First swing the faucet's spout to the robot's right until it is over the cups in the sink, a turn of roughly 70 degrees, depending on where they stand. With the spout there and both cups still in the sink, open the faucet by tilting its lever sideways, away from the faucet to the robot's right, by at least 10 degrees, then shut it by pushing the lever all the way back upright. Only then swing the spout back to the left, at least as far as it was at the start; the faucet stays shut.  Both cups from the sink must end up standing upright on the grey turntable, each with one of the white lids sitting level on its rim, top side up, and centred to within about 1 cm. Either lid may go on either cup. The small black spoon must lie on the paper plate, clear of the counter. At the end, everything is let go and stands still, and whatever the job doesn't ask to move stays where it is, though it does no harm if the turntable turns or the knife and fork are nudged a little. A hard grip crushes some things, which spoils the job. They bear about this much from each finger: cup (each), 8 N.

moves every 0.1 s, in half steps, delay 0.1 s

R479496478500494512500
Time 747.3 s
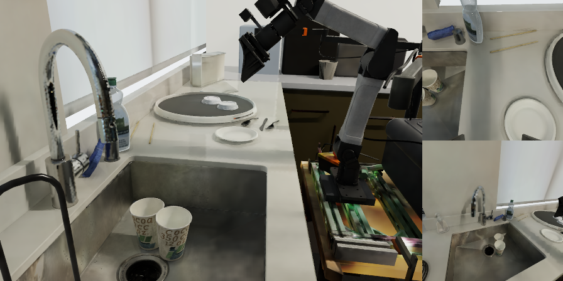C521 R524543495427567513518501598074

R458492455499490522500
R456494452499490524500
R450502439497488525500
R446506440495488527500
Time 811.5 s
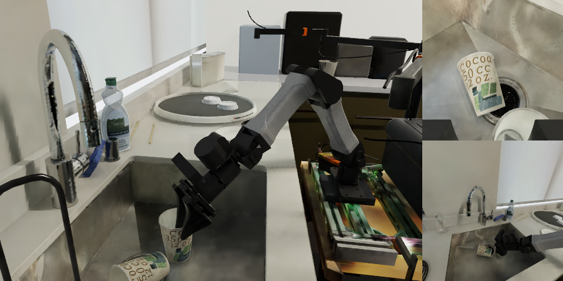C521 R481620411428561467453492588029

R500498500498498501479
R500498500498500501491
hold
hold
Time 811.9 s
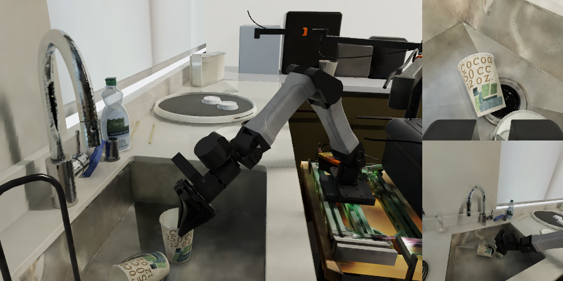C521 R481619411428560466452492588006

hold
hold
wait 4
R504502502
R504502502
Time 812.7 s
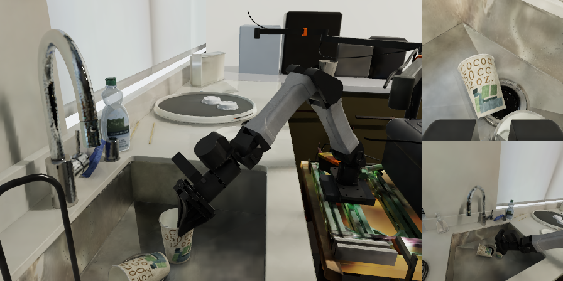C521 R480619410427560466452492588006

R504502502
R504502502
R504502502
R504502502
R504502502
R504502502
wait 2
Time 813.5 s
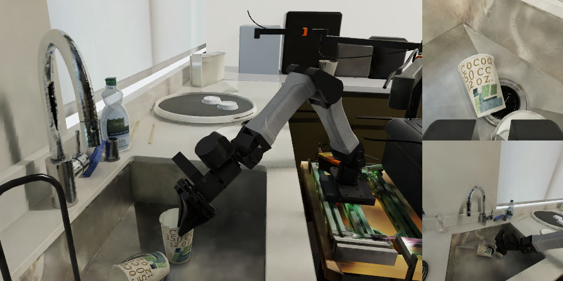C521 R481619411427559466452492588006

R501488502
R501474502
R501474502
R500476500
R496480498
R493486497
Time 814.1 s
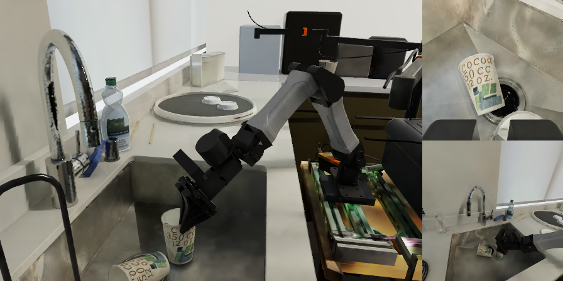C521 R482618411428560466452492588006

R493486497
R493486497
R493486497
R493486497
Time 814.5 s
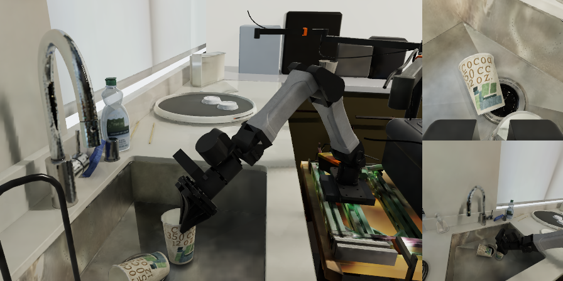C521 R482617411428561466452492588005

R493488497
R493490497
R496492498
R496494498
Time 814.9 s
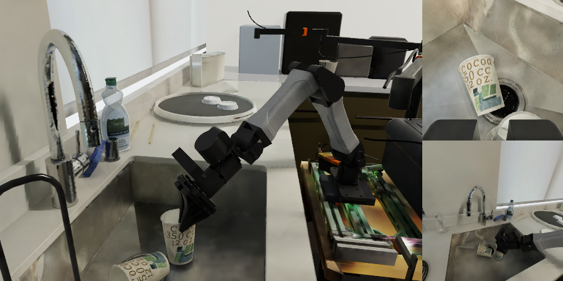C521 R481616411428561466452492588005

R499496498
R499496498
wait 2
R499498498
R500500500500500500500
R500490500
R499480498
R499480498
R499486498
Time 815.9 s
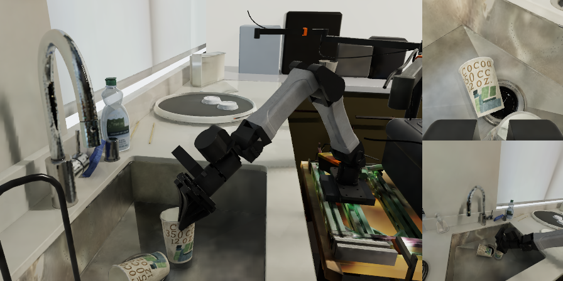C521 R481614411427560466452492588005

R503496501
R507508503
R507512503
R507510503
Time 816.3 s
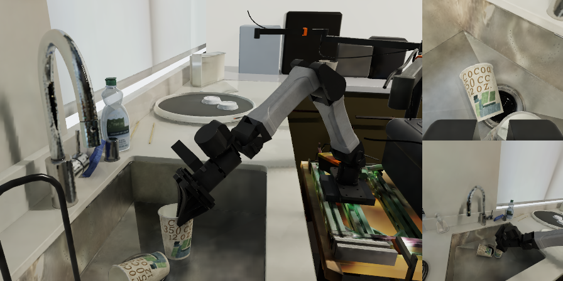C521 R480612410427559466453492588005

R504510502
R503508501
R501506502
R500504500
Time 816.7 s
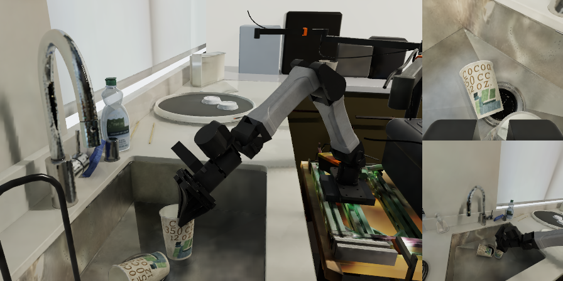C521 R481613411428560466452492588005

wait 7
R500504500
R500504500
R500504500
R508488505502500496500
R514472508506500494500
R515448509504500495500
R514426510
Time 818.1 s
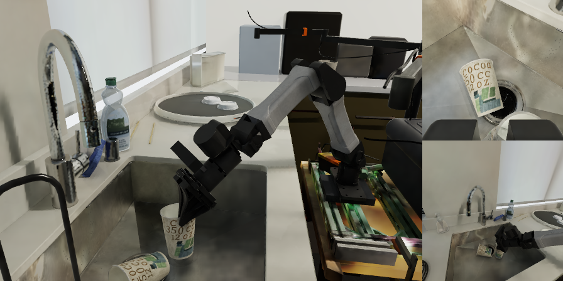C521 R482612411430563467452492587005

R511404517502500499500
R506392525
R506390539500502500500
R510394550
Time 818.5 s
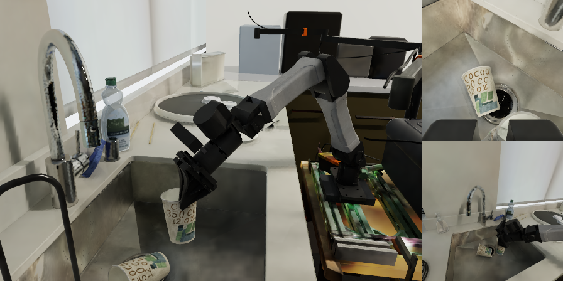C521 R481597413429562467453493588005

R512400556504502495500
R514404553504502495500
R516404552506500494500
R519404549506500494500
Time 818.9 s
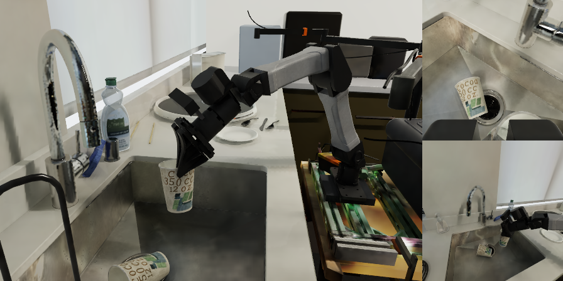C521 R480581421428562470457493590005

R515402550505500497500
R511404547503500501500
R508416540503500501500
R506430532501498502500
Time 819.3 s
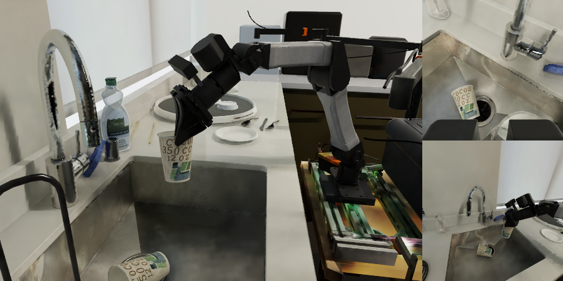C521 R479566426425560471459494591005

R507462519
R508500509506496494500
R509528504508496490500
R508532502508496490500
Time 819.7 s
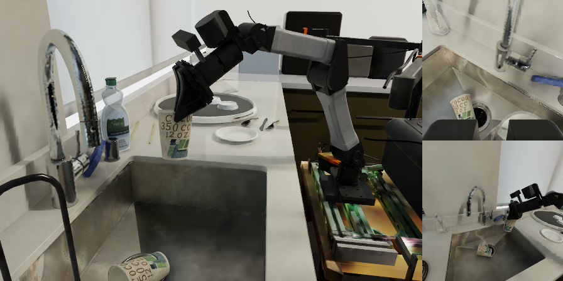C521 R479556430423557471461494592005

R503526501506496494500
R500522500507496496500
R499522498505496497500
R499522498504496495500
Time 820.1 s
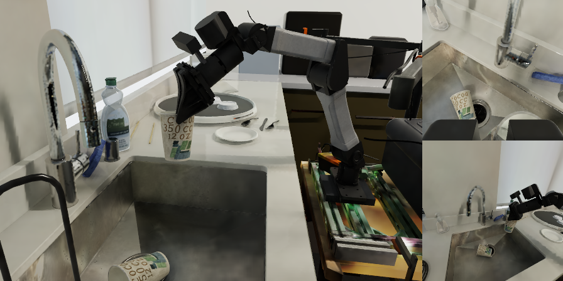C521 R480556430424558471460493591005

R499520498
R498520497
R499516498
R499510498
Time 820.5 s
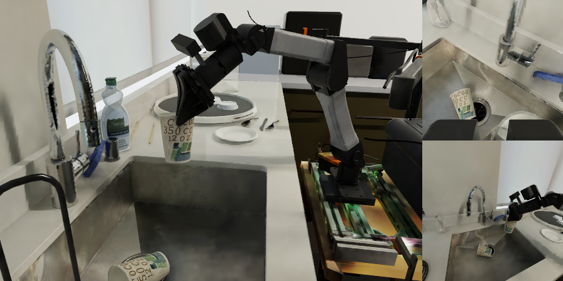C521 R479558430425560471458492591005

hold
hold
hold
R499498532499508503500
R496496561502516503500
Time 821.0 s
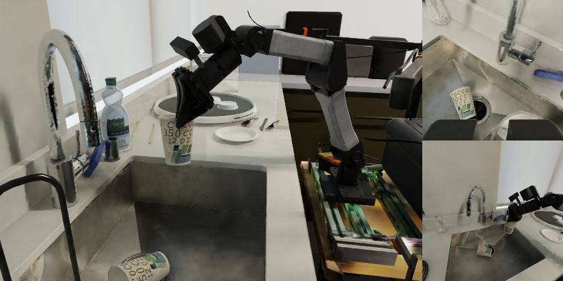C521 R479560430426561471458492591005

R496492569500516504500
R495462583500520512500
R499440588498520520500
R502430593499522522500
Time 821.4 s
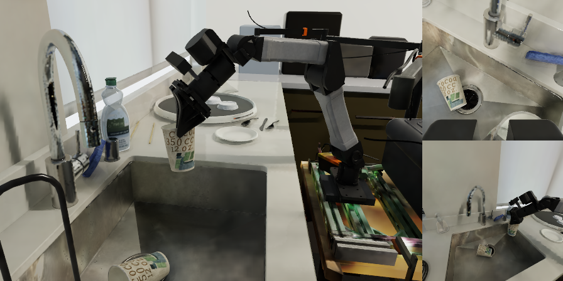C521 R480568441429567478465493593005

R498426577499518524500
R493428580500520523500
R495440583502522522500
R498448595504524518500
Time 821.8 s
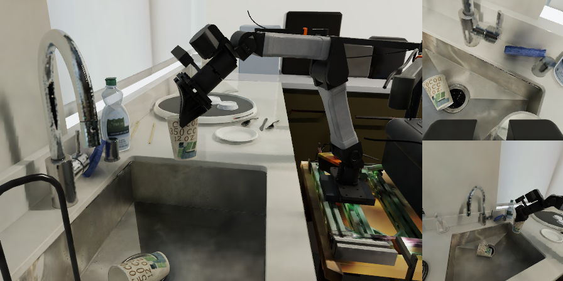C521 R480565451427566483472492596005

R498448584504522518500
R496442588506522520500
R500442590506522520500
R500442599506524520500
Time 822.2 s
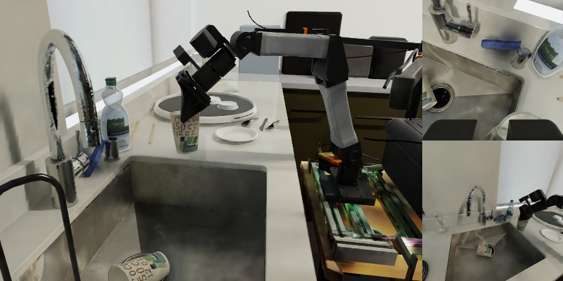C521 R480566465426567492481491598005

R501442584506522520500
R499442585506522520500
R499444585508522521500
R501444596508524521500
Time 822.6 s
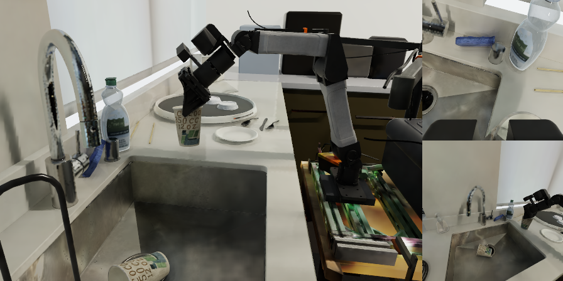C521 R480566477425566499490490599005

R502444582509520518500
R501442589510522520500
R501442592510524520500
R502442600510524520500
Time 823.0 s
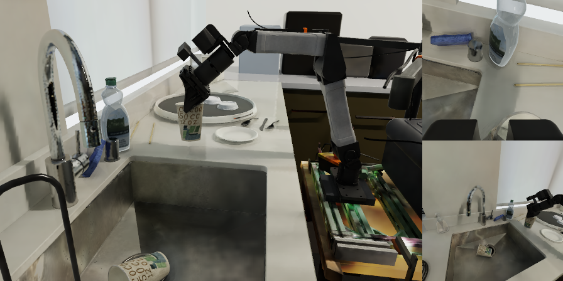C521 R481566489426566507499489599005

R501442584510522520500
R500442587510522520500
R497444589512522519500
R496444599512524519500
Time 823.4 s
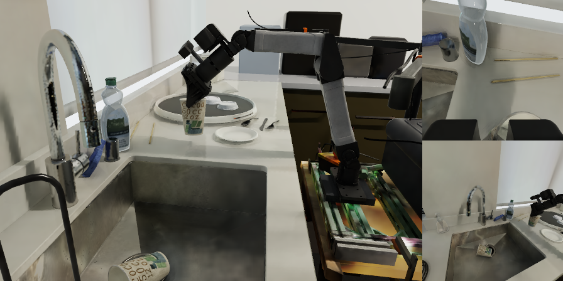C521 R482566501426566514508488599005

R493444582512522519500
R491446591511524517500
R489456592511524514500
R489464603512526511500
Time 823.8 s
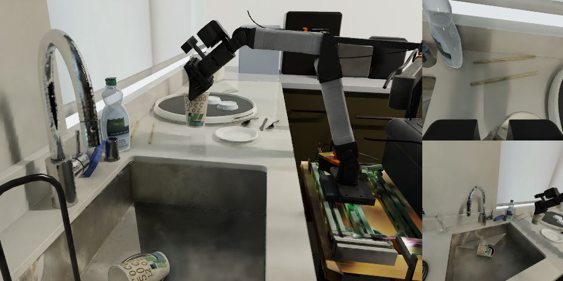C521 R482562513426563522518486597005

R495474586511522510500
R498478591511524507500
R500476590511524507500
R497474601511526507500
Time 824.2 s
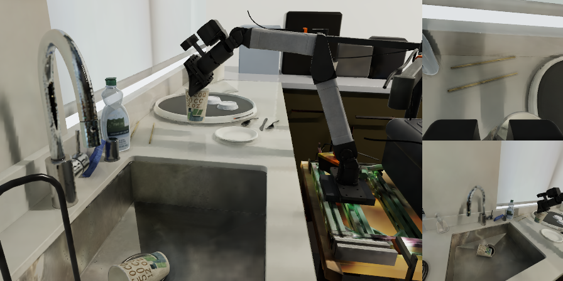C521 R482563526428562530527485595005

R502476586510522505500
R507478590509524504500
R509480589508524502500
R507480597508526502500
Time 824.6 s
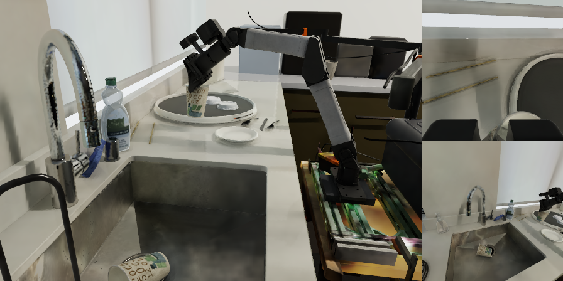C521 R482562537430561537535484592005

R511484578508522502500
R512488580507522500500
R509488582507522500500
R504484566508520502500
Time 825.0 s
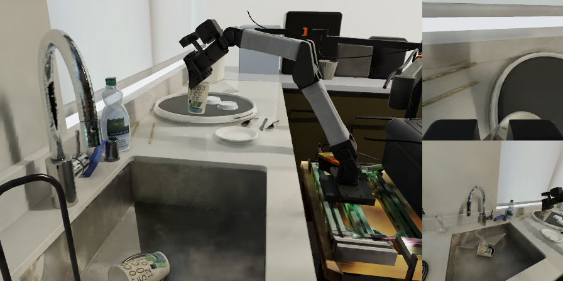C521 R481561550433559545543483588005

R499494567509518504500
R499504562509518504500
R492500555509516506500
R489506547509512506500
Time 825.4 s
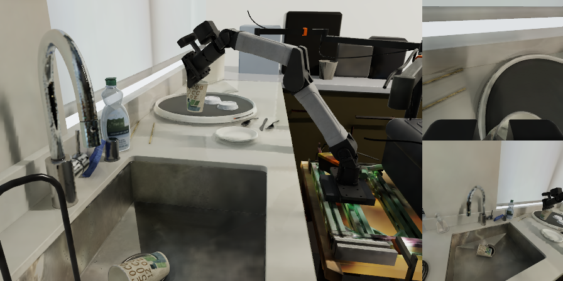C521 R480564557435559548547482586005

R484502538510510508500
R481496533511508510500
R480496532511508510500
R483496529510508508500
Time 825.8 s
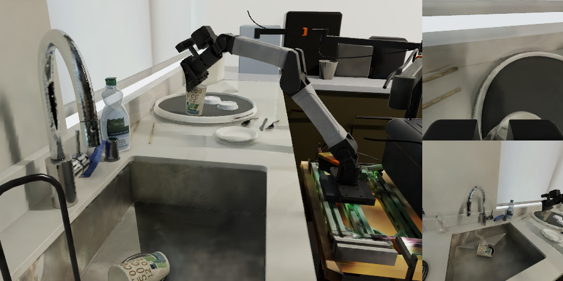C521 R479567560436559549549481585005

R488502526509508506500
R492502524508508505500
R493500523508508505500
R496502524508508505500
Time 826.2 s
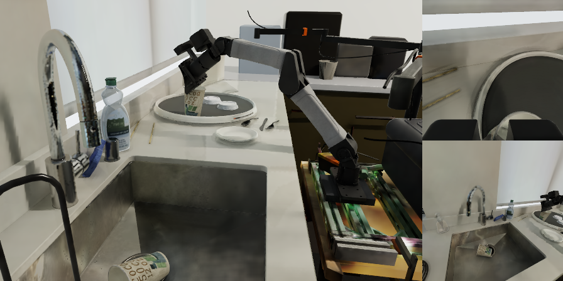C521 R477569560436559549549481585005

R496508524508508505500
R498506523507508503500
R503500520506508501500
R508500516504508500500
